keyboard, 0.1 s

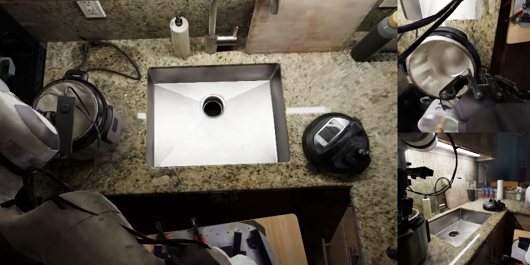R -390 777 155, -1 100 0, 4 0 -100, 27. Camera 989, 0 97 23, 100 0 0

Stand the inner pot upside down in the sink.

> x1
